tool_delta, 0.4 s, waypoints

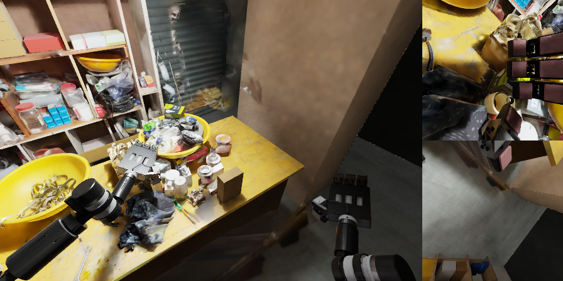R 458 671 418, -21 62 76, 97 6 22, 117, tips -37 85 167, 69 210 227, 67 239 202, 64 257 170. L -279 681 622, 65 62 43, 60 -9 -79, 19, tips -20 -100 154, -25 -118 137, -38 -136 113, -39 -155 88. Base. Camera 816, 0 62 78, 100 0 0

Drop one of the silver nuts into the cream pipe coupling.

R500500500500500500500t499500499i499500500m499500500r499500500 L505498506499500501499t500500499i500500500m500500500r500500500 B500500500
